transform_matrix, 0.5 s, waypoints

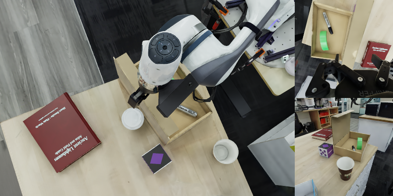R 651 112 325, 12 0 -99, 96 25 11, 88. Camera 770 309 1350, -11 -18 -98, -85 52 0
matrix: -0.247 0.962 0.116 0.651 0.968 0.249 0.000 0.112 -0.029 0.112 -0.993 0.325; gripper: 0.088

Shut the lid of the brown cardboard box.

matrix: -0.248 0.960 0.128 0.645 0.968 0.249 0.007 0.111 -0.025 0.126 -0.992 0.274
